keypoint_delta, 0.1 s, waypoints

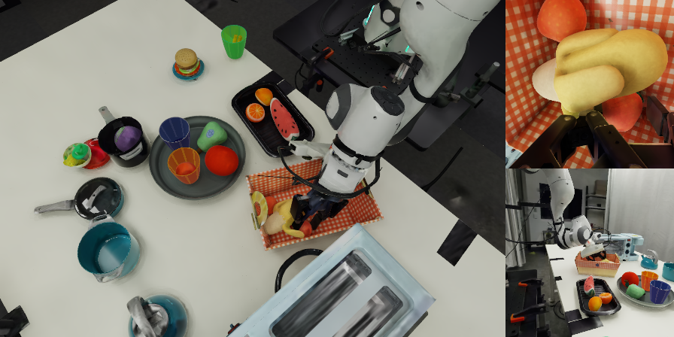R 122 771 248, -33 86 -39, 88 43 20, 48. Camera 811, 0 89 46, 100 0 0

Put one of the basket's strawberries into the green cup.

R498507495502501500494498497
